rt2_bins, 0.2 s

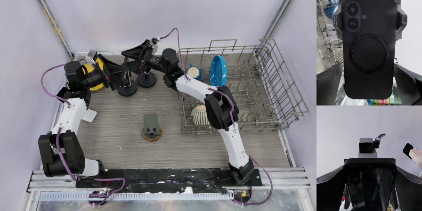R 433 174 311, 33 93 18, 13 14 -98, 76. L 359 176 300, 55 -83 -8, -12 -18 98, 87. Camera -173 32 968, 50 1 -87, -1 -100 -1

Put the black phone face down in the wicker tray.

0 128 128 130 129 127 127 152 127 128 128 128 128 128 115
